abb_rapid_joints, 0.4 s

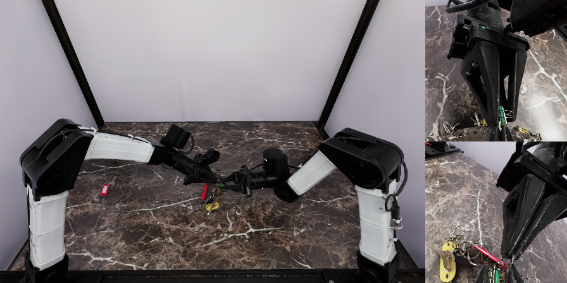R joints 38 117 44 56 -53 -44, 279 -35 79, 1 98 -18, 87 8 49, 19. L joints -40 115 75 -10 48 41, 285 -5 93, -16 -85 -51, -98 18 2, 2. Camera -171 2 656, 76 0 -65, -1 -100 0
T_ROB_R: MoveAbsJ [38.4,117.2,43.9,55.9,-52.7,-44.1], vmax, fine, tool0;
T_ROB_R: g_MoveTo 19.3;
T_ROB_L: MoveAbsJ [-40.0,115.5,74.9,-9.6,48.4,41.1], vmax, fine, tool0;
T_ROB_L: g_MoveTo 1.6;

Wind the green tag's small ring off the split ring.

T_ROB_R: MoveAbsJ [38.0,118.9,45.4,54.6,-56.8,-55.3], vmax, fine, tool0;
T_ROB_R: g_MoveTo 17.5;
T_ROB_L: MoveAbsJ [-40.0,115.5,74.9,-9.6,48.6,41.1], vmax, fine, tool0;
T_ROB_L: g_MoveTo 0.0;
